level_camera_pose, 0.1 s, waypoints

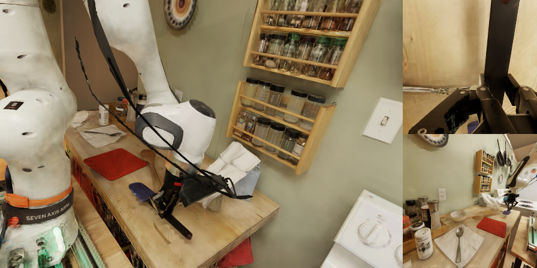R -15 468 508, -12 99 9, -71 -2 -70, 27. Camera 522, 7 37 92, 98 -19 0
R496617377488599509429498430027

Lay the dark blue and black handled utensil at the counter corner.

R497617363489599509434500425000
